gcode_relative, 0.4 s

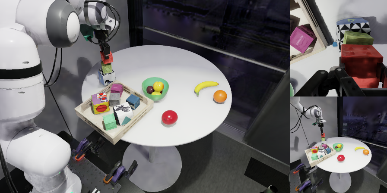R 581 294 193, 1 1 -100, 46 89 1, 45. Camera -33 -419 773, 58 41 -70, 58 -81 0

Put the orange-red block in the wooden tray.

G91 G1 X-26.8 Y-49.7 Z-2.4 A0.0 B-0.1 C2.5 S5.9
